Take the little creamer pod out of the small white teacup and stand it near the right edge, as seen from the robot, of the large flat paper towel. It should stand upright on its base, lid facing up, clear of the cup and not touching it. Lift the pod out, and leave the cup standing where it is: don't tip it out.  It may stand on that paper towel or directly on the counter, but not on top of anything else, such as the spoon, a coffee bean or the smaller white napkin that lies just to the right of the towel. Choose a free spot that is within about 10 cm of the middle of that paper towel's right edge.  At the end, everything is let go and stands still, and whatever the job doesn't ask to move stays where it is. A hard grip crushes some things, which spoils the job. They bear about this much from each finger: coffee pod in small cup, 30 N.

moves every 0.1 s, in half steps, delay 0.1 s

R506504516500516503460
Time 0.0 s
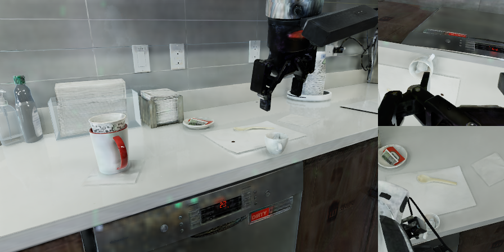C518 R546535376506596527415519450088e601435261

R511510530497532506460
R516514545495546507460
R516514556495552507460
R513516561494554508460
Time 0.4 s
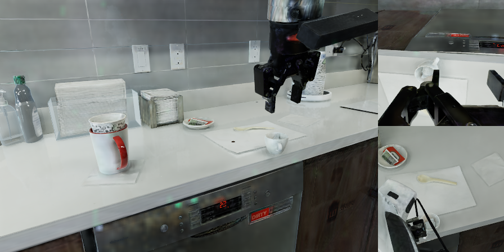C518 R549536378507596525409516463061e599434263

R507516561495556510460
R506516560495556510466
R506516557495556510475
R505516555495556510484
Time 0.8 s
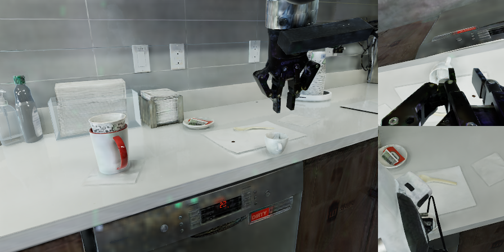C518 R552539386509597521401512488023e594432271

R505516553494556508493
R505516550493558510500
R505518547493558510500
R505518544493558510500
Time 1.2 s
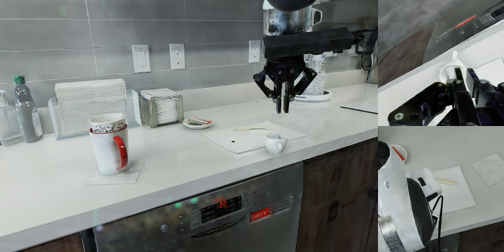C518 R554541392510598518401507516012e590431279

R507518543493556510500
R504516540491556508500
R505516538491558508500
R504516537491558508500
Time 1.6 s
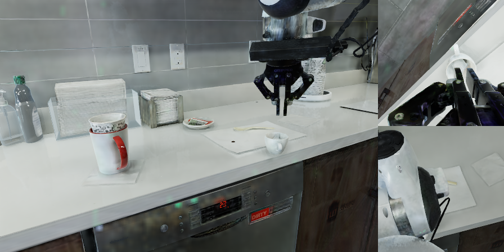C518 R555545398509599513409503542012e588431287

R503518536493558510500
R504520534491556511500
R503520533491556511500
R504520531491558511500
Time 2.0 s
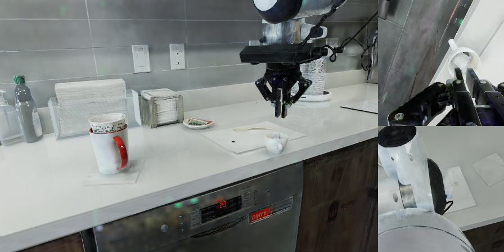C518 R557548402508599508424500565012e587432294

R503518530493556510500
R500512521493542507500
R499510520493538507500
R499510517493536507500
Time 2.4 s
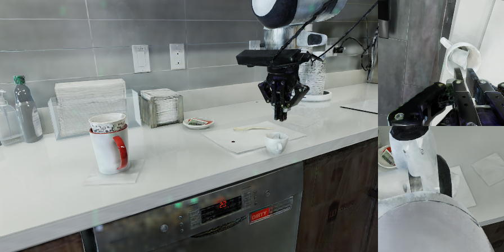C518 R558551406505600505442499582012e587433300

R502508517493538507500
R502510517493538507500
R502512517493538507500
R502512517493538507500
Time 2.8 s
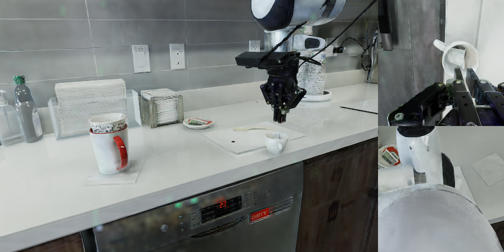C518 R558553407503600503457499590012e587433303

R502508514494530505500
R501504510496520504500
R501500507496512504500
R498496504497508503500
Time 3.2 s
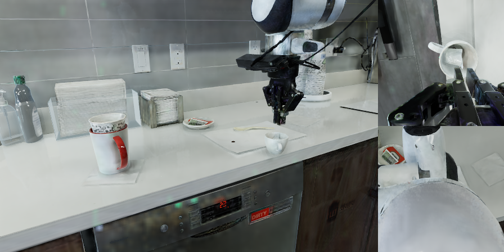C518 R558554409501600501468499595012e587434306

R498496504497506503500
R500496506
R500496503
hold
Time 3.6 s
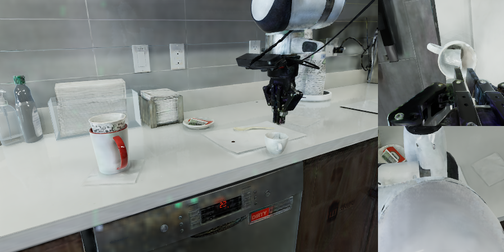C518 R558554409500600501471499596012e587434306

hold
hold
hold
hold
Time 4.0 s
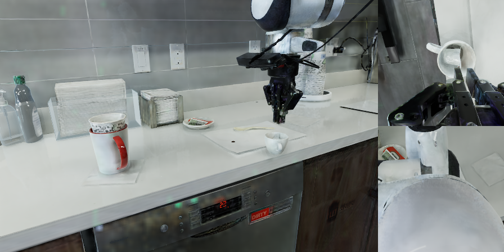C518 R558554409500600500471500596012e587434307

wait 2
R493514501500496500500
R487526501500494500500
R486532502500492500500
R486536505501492499500
R491532508503492500500
R494528508504494499500
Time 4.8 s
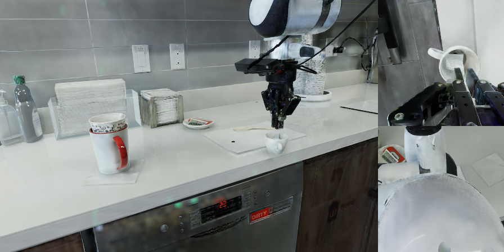C518 R557558408500600498470502596012e587435309

R497520508504494499500
R498518510504494499500
R498518510506494497500
R498520510507494499500
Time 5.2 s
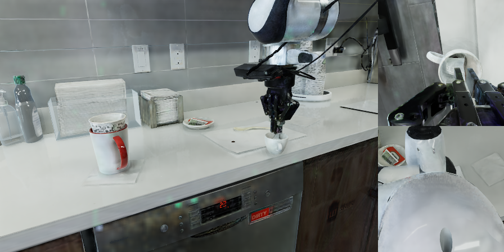C518 R556561409499600497470503595012e586436312

R500518508506494497500
R500514506506494497500
R501510504506494497500
R501506504506494497500
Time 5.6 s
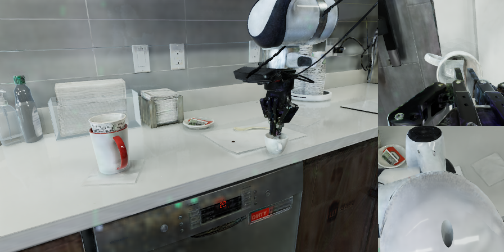C518 R556563409499600497470503595012e586436313

R501504504506494497500
R501504504506494497500
R501504501506494497500
R501504499
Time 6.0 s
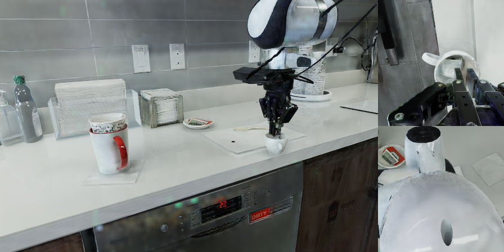C518 R556563410500600499469501595012e586436313

R503504497
R503502497
R504498499
R504496499
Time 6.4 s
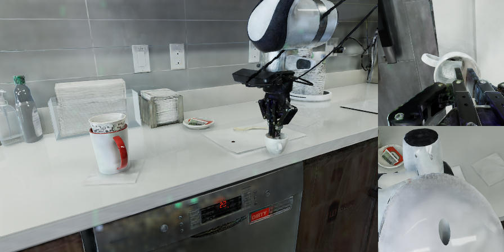C518 R556564410500600500467500595012e586436313

R504496499
R503496500
R501496499
R501496499
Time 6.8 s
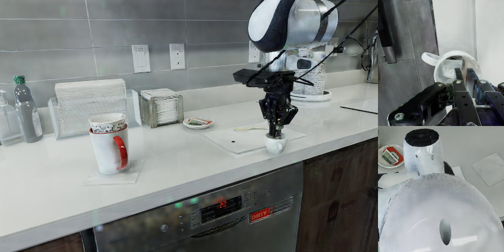C518 R556564410500600500468500595012e586436313

R500496497
R500496497
hold
hold
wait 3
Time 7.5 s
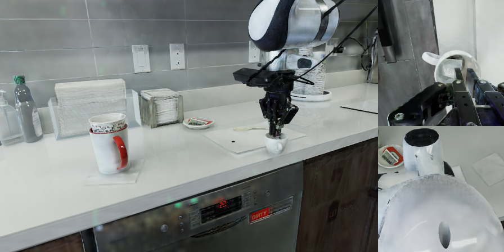C518 R556563410500600500467500595012e586436313

hold
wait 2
R499500501499500501489
R499500501499500501489
R499500501499502501493
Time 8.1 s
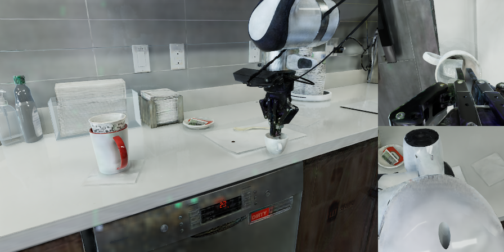C518 R556563410500600500467500595005e586436312

hold
hold
hold
hold
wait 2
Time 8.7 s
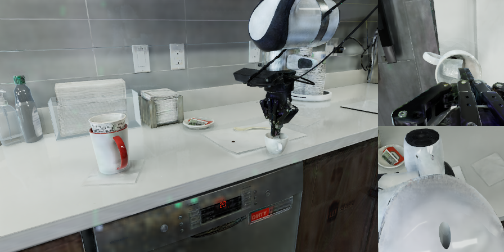C518 R556563410500600500468500595002e586436312

hold
hold
hold
hold
hold
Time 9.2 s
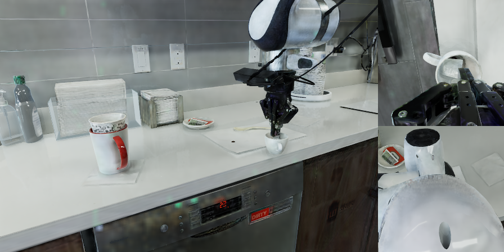C518 R556563409500600500468500595002e586436312

R500482503
R500466503
R500436500
R501410499
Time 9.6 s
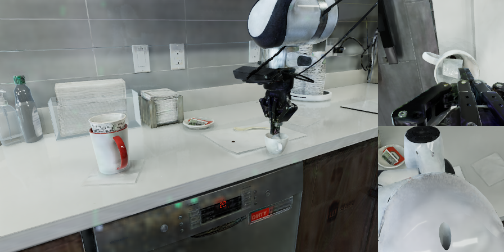C518 R556561410500600499468501595002e586436312

R506412503514488503498
R510424507527478508498
R521448516533470513498
R533468524539466516498
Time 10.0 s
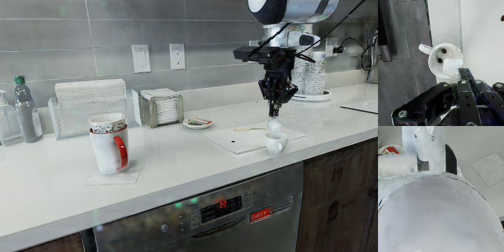C518 R555549413497600505463494593002e587434306

R547484536542466519498
R553492546542466519498
R560500556542466519498
R561504566542466519498
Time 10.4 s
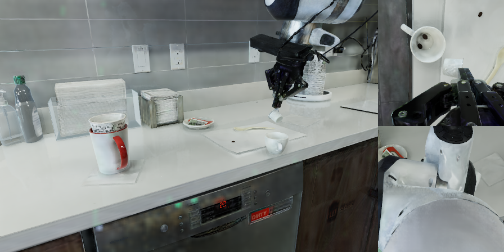C518 R560545420483596522451472582002e589433301

R545506546529476511498
R543518553528478510498
R541524563528476513498
R533522559524480511498
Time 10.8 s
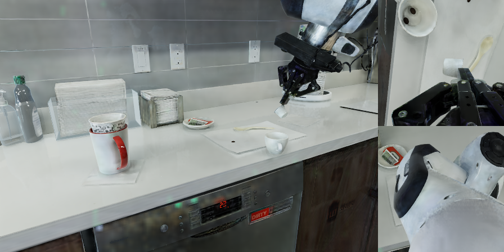C518 R567545427469589533445455570002e590433303

R544530571525478512498
R548536579526474517498
R540532564521478514498
R549542569521478516498
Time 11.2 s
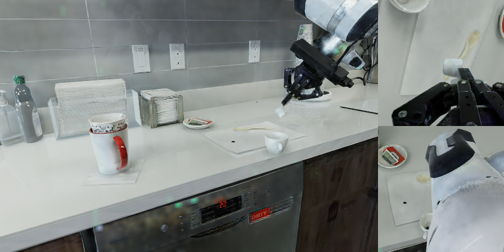C518 R571547435456580540443441556002e591435311

R548546570522476518498
R539542557518480514498
R540550553516480515498
R532552544514482515498
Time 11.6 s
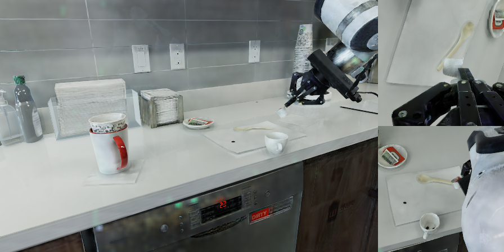C518 R576551443443571541444429543002e594439321

R528550539514482515498
R527546532509488510498
R523544525508490509498
R518542516507490510498
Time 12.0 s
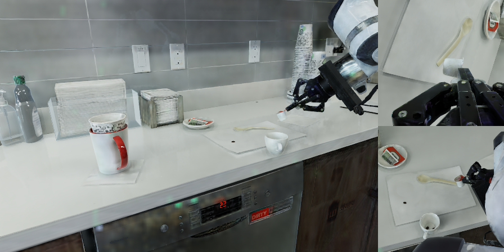C518 R578555448433562541447422533002e597444329

R514540512505490509498
R517540509504492507498
R517540509504492507498
R517540509504494507498
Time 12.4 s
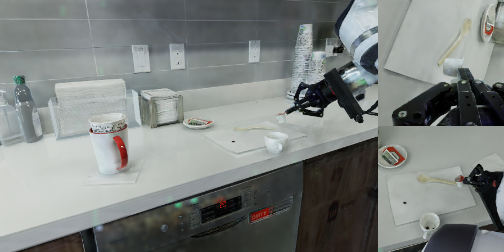C518 R579558449427557539450418527002e600448334

R515540508504494507498
R515536505
R514530503
R513524502
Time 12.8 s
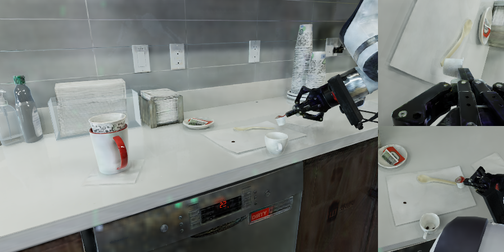C518 R579561450423552538453415523002e602450337

R510520502
R508516500
R507514499
R504510499
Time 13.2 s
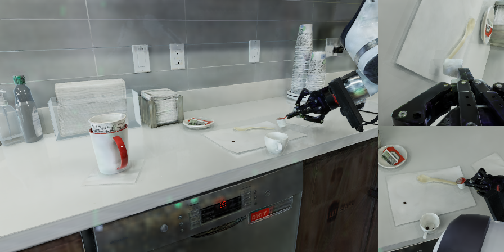C518 R580563450423552538453415523002e602452339

R504506499
hold
hold
hold
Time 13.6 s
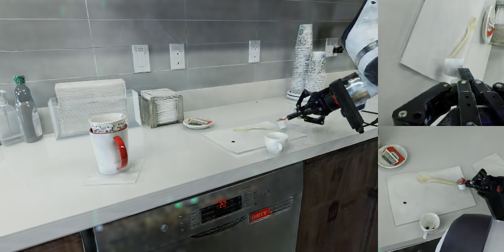C518 R581563450423552538454415523002e603452339

hold
hold
hold
hold
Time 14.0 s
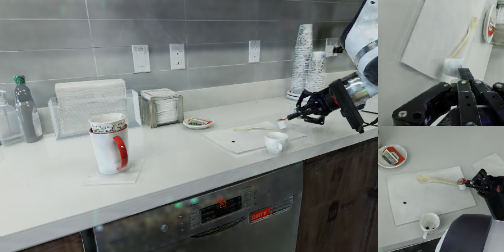C518 R581564451424553538453415523002e603452339

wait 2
R499504499
R499510499
R499514499
R499520499
R499524499
R497524500
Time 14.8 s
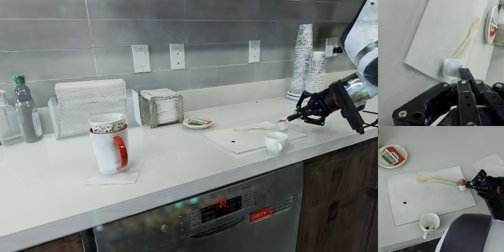C518 R581565450424553537452415524002e603452339

R500500500
hold
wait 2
R500500500500500500514
R500500500500500500510
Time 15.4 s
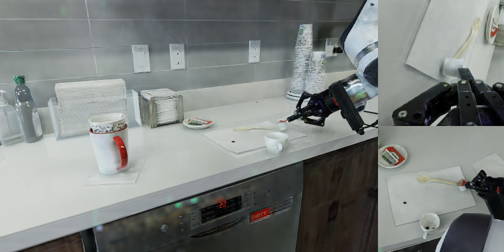C518 R581565450424553537452415524003e603452339

R500500500500500500507
hold
hold
hold
